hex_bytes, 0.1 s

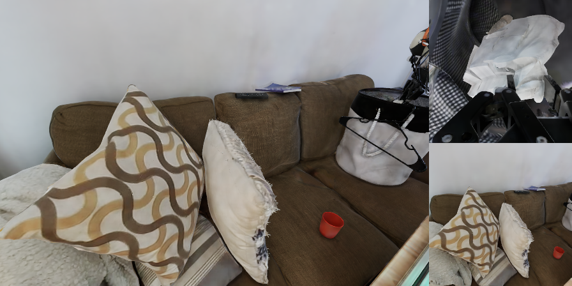R 958 339 944, -1 100 9, -36 8 -93, 38. Camera 791, 3 56 83, 100 -6 0

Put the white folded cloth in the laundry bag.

7FA80B8967EA7EC802FE4
